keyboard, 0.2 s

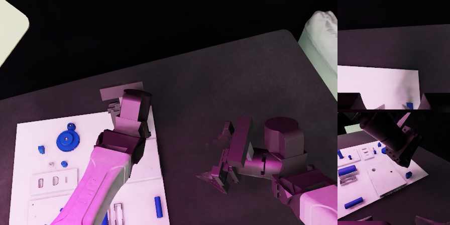R 93 661 217, -86 42 30, 33 0 94, 73. L -88 711 324, -14 71 69, 98 -2 22, 29. Camera 769, 1 89 46, 100 -1 0

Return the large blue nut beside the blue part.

L> a30 s5 z5
